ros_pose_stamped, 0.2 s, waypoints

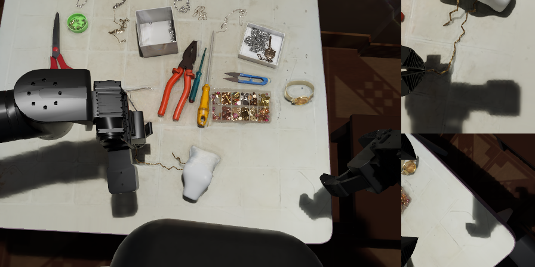R 270 -254 141, 18 19 -97, -71 71 0, 94. L 305 160 47, 1 0 -100, -17 98 0, 1. Camera 144 7 863, 22 1 -97, 5 -100 0
right_pose: {position: {x: 0.2700, y: -0.2540, z: 0.1411}, orientation: {x: -0.379, y: 0.916, z: 0.051, w: 0.122}}
right_gripper: {position: 0.0942}
left_pose: {position: {x: 0.3053, y: 0.1596, z: 0.0471}, orientation: {x: -0.087, y: 0.996, z: -0.001, w: 0.003}}
left_gripper: {position: 0.0010}

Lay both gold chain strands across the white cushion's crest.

right_gripper: {position: 0.0943}
left_pose: {position: {x: 0.3073, y: 0.1429, z: 0.0771}, orientation: {x: -0.005, y: 1.000, z: -0.011, w: 0.012}}
left_gripper: {position: 0.0000}
